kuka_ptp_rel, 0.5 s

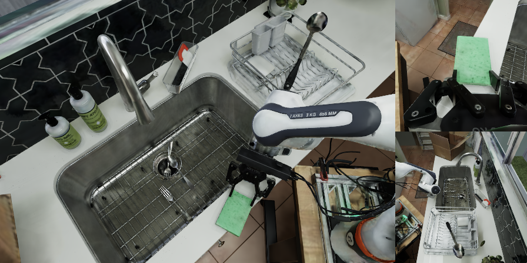R joints -11 -6 -24 -147 49 117 42, 398 -86 264, 26 69 -68, 94 -35 0, 65. Camera 514 107 1043, 4 -47 -88, -100 -7 -1

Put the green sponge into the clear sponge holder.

PTP_REL {A1 -0.71, A2 -3.41, A3 0.45, A4 0.88, A5 -4.39, A6 -1.05, A7 1.35}
GRIP(24.6)
